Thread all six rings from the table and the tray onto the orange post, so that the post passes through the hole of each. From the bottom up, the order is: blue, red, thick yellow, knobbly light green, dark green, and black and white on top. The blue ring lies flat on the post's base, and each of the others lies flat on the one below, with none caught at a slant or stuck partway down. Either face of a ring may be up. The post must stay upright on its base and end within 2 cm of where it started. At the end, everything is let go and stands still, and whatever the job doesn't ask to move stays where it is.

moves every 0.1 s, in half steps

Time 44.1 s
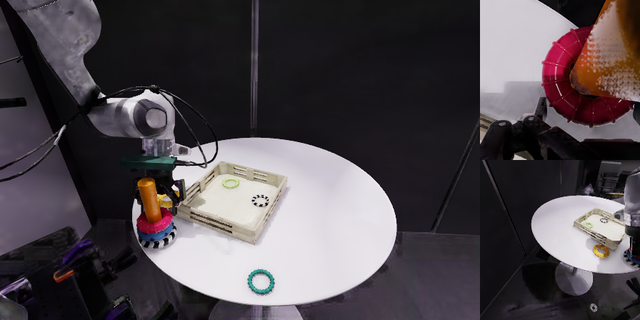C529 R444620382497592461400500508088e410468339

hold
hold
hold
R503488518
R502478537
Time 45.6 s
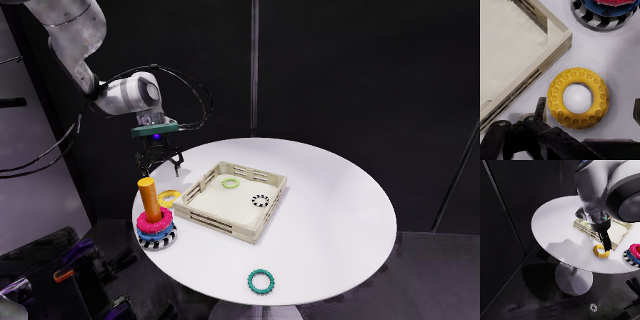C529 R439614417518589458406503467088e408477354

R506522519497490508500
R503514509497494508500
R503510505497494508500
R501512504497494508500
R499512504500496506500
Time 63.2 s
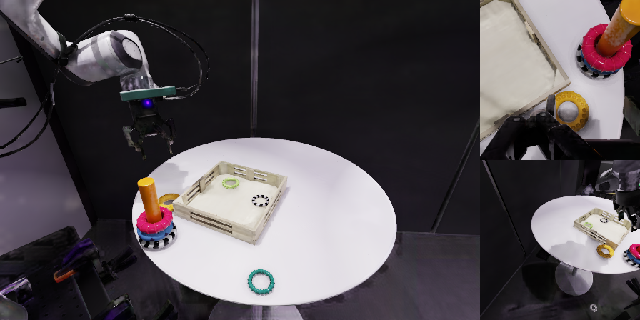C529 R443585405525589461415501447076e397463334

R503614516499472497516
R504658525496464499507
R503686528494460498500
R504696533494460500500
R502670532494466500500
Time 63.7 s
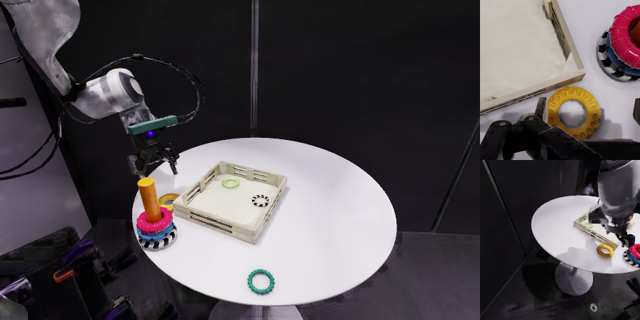C529 R443610407537586465429501429087e403469344

R502640530496472501500
R504588531499484502500
R507548530502492501500
R508522528
R506510525
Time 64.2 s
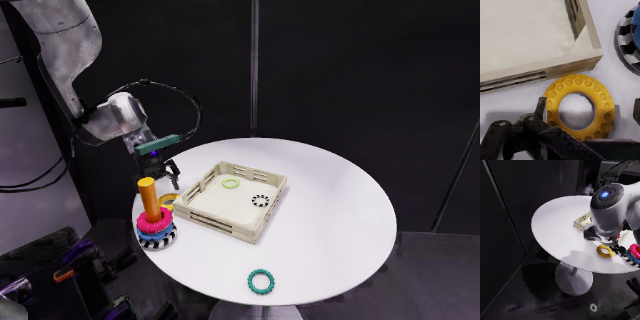C529 R443623408540585466436499423087e408476353

R504510520
R503512518
R502514513
R501514509
R501510504
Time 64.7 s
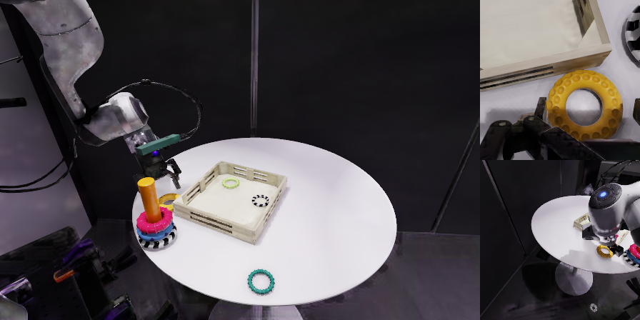C529 R444623410540586467437500423087e408477354

R499506502
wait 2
R500496500
R500496500
R501496498
R499496497
R499496497
R499496497
R499496497
R501510496
R502526494
R502532494
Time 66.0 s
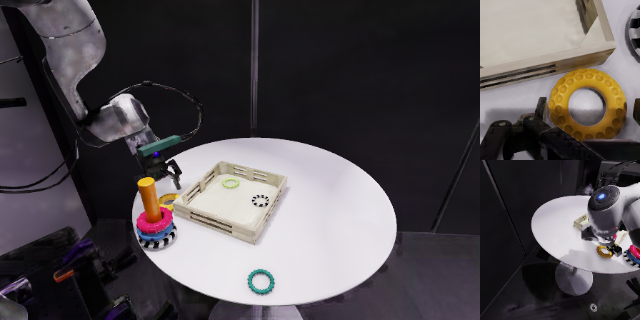C529 R444625411540586468436501423087e409478355

R499538496
R499538497
R498536499
R499534502
R501534504
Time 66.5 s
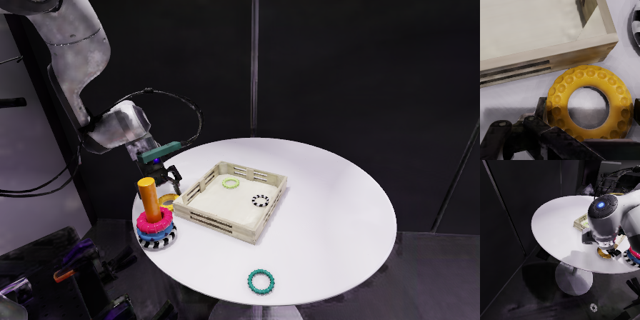C529 R444630409540586467437500423087e410480357

R503526505
R503522505
R503516505
R501516504
R501516504
R501516504
R501516504
R501516504
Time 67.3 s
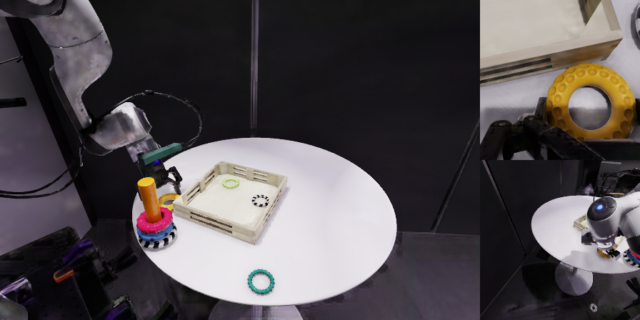C529 R444631410540585468437501423087e410481358

R499516504
R499516502
R497516501
R497516501
R497516501
R497510501
R498504499
R500500500
R500494500
R500488500
R500484500
R499484497
R499484497
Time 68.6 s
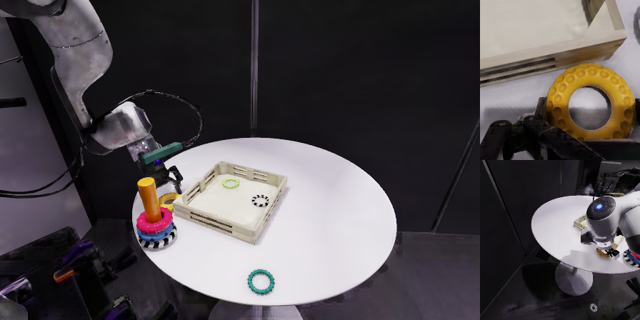C529 R445631411541586468437501423087e410481358

R497486495
R497486495
R497486495
R497486495
R497486495
R497486495
R497488495
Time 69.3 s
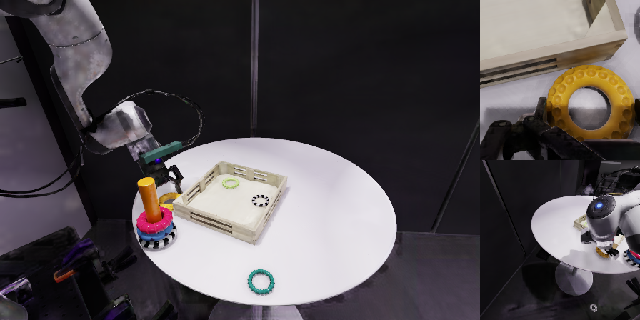C529 R445630411541586468436502423087e410481358

R496490492
R497494491
R497496489
R499498491
R500500494
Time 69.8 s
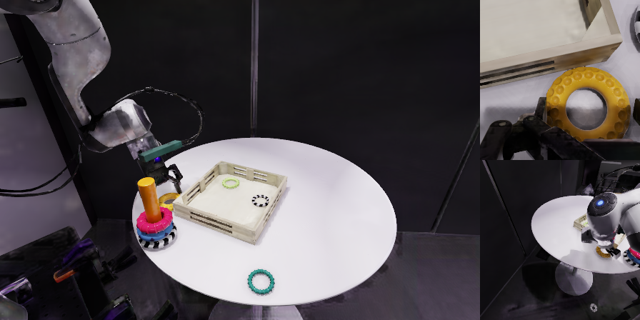C529 R444629410540586468436501423087e410480357

hold
hold
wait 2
R494500506506498508500
R487500513512498515500
R483500520516498520500
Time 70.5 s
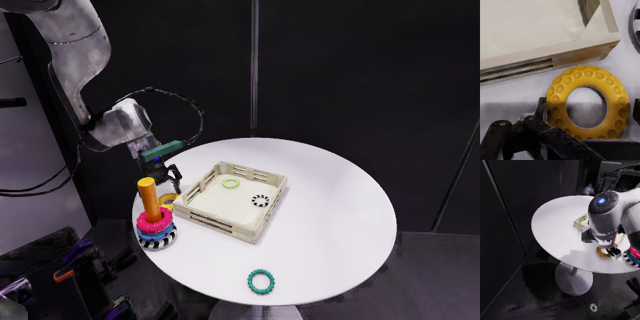C529 R443629411537588469437499423087e411480356

R482500521521500524500
R480500521523500525500
R480502523523500525500
R482508517519498519500
R485516514514498515500
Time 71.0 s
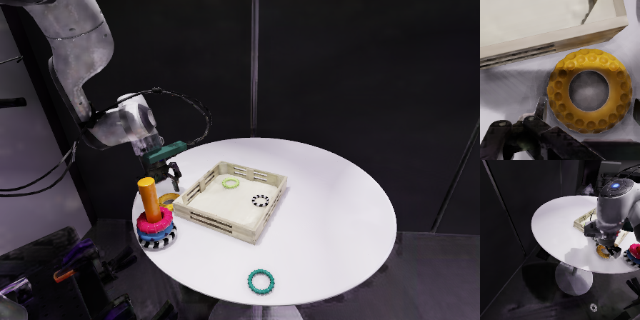C529 R441629413525594478436499423087e413478352

R488522511509498509500
R491528509508500507500
R495530509507500504500
R499534508505500504500
R504530506
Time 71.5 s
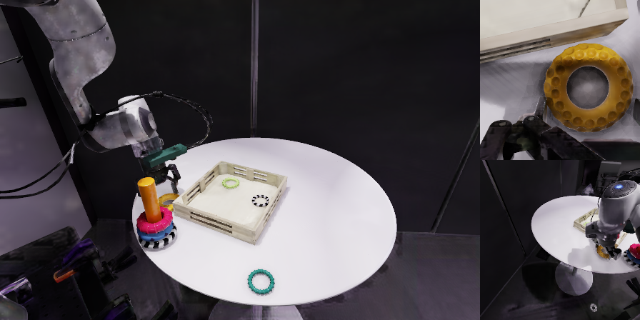C529 R439631413522596480437498422087e414478351

R511526504
R514522503
R516520503
R513518504506498500500
R511518506506498500500
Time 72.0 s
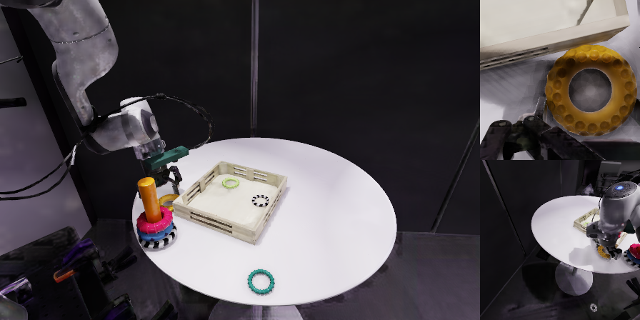C529 R441632412521596480436498423087e415478351

R508518507
R508516509
R508516509
R508516509
R506514508
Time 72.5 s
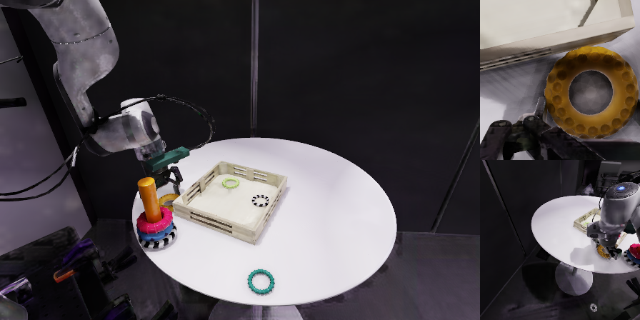C529 R441632412521596482437499423087e416479351

R504512506
R501512504
R501512503
R499512502
R499512502
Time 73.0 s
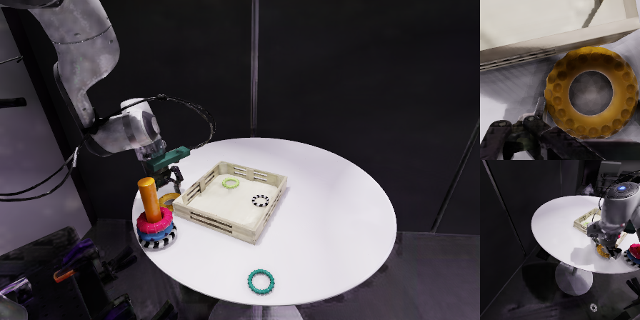C529 R442632413522596483437500422087e416479351

R499512502
R497512501
R497512501
R497512501
R497512501
R494512504
R489514509
R485516512
R480516515
R482516515
R482516515
R485516514
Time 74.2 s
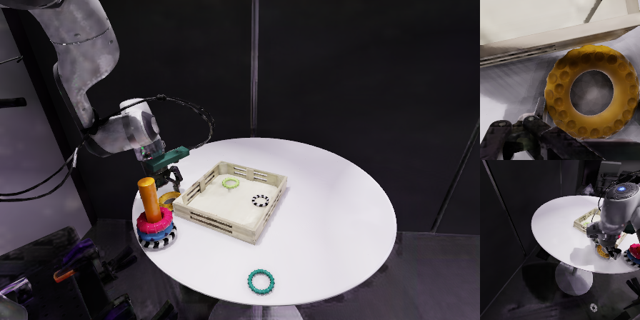C529 R441632413522596483438500421087e415479352

R485516512
R487514513
R492510512
R496504511
R497504508
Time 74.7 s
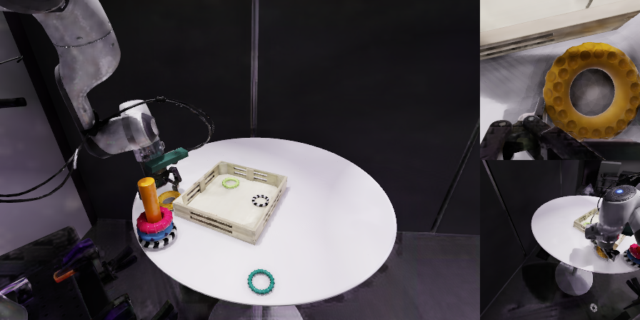C529 R440634414521596483437500422087e416480353

R500500500
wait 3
R500500500500500500495
R500500500500500500495
R500500500500500500495
hold
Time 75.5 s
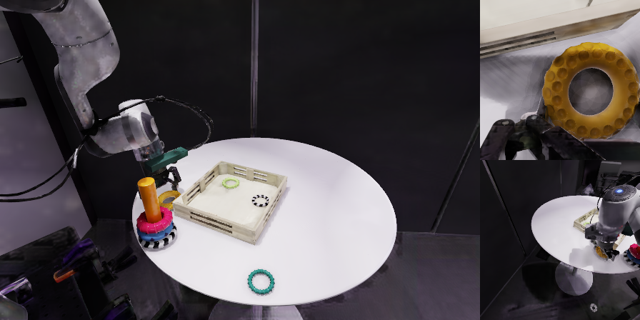C529 R439634415522596483437501422084e415480353

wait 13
R501494498
R498486499
R498478499
R497470501
R497470501
R498470499
R497472495
R498472493
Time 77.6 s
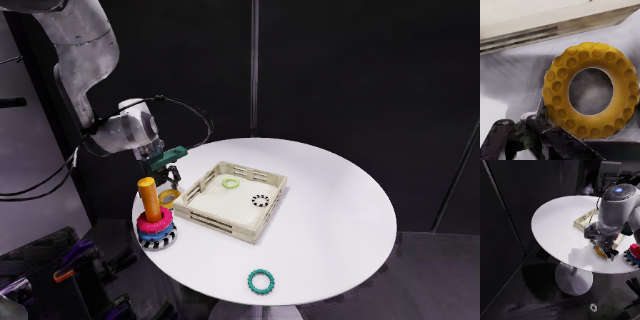C529 R439633416521596484437501422084e415479353

R501474492
R503478491
R502484488
R500492487
R497500491
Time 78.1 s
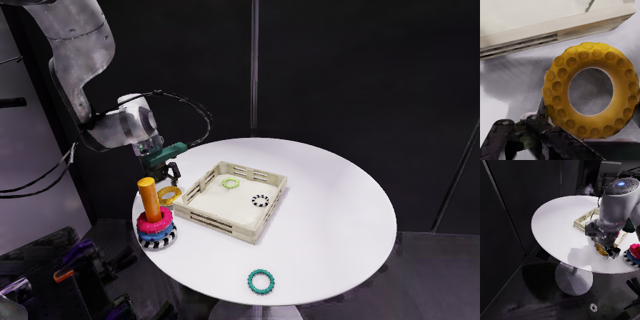C529 R439629415522596483437501423084e414477351

R497502495
R498504499
R499502502
R501502504
R501502504
R501502504
R501502504
R501502504
R501502504
R501502504
R501472504
R501444504
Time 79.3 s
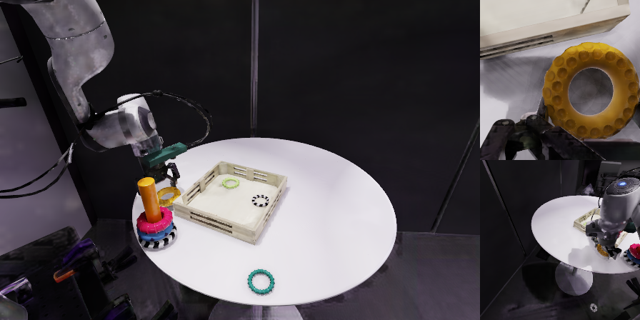C529 R439629415521596483437500422084e413476349

R501392503500502500500
R504350493497504497500
R505320472494508494500
R503308453492512493500
R504316419491518491500
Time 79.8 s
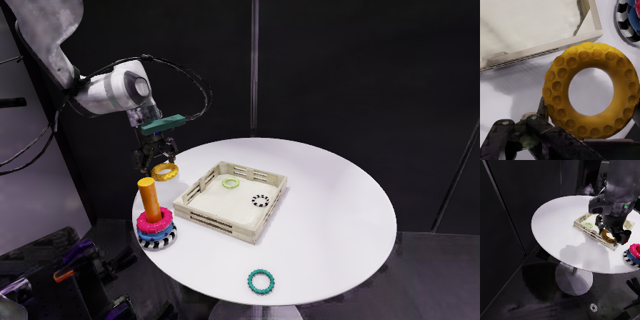C529 R439603415519596481433499426084e404466337

R506328392487524489500
R508354362485532487500
R510372343484538486500
R510418332482540484500
R511454329483542482500
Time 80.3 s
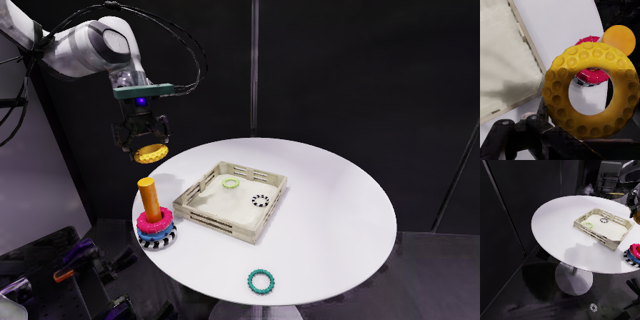C529 R441580395520593469421497439084e387458320

R510502364489534484500
R505534403492526487500
R504534444495516490500
R506522475499510491500
R513508494501506492500
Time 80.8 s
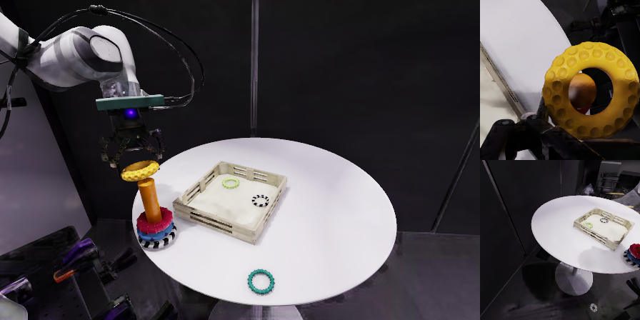C529 R440582377519589459413496451084e382457314

R516502501503504491500
R518500504503504491500
R518500504503502491500
R514500503503502492500
R510502501
